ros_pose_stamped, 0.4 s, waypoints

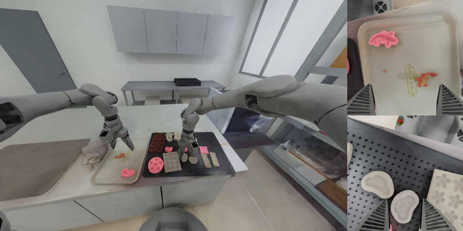R 479 -63 32, -1 0 -100, -40 92 0, 60. L 469 346 116, 0 0 -100, 9 100 0, 119. Base. Camera 53 27 644, 84 -1 -54, 1 -100 3
right_pose: {position: {x: 0.4795, y: -0.0635, z: 0.0320}, orientation: {x: 0.205, y: -0.979, z: -0.001, w: 0.004}}
right_gripper: {position: 0.0597}
left_pose: {position: {x: 0.4690, y: 0.3458, z: 0.1160}, orientation: {x: 0.044, y: 0.999, z: 0.002, w: 0.000}}
left_gripper: {position: 0.1190}
base: {forward: 0.0000, left: 0.0000, turn_left: 0.000}

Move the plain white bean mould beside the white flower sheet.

right_pose: {position: {x: 0.4692, y: -0.1049, z: 0.0542}, orientation: {x: 0.233, y: -0.972, z: 0.003, w: -0.001}}
right_gripper: {position: 0.0739}
left_pose: {position: {x: 0.4688, y: 0.3459, z: 0.1160}, orientation: {x: 0.044, y: 0.999, z: 0.002, w: 0.000}}
base: {forward: -0.0001, left: 0.0000, turn_left: 0.000}
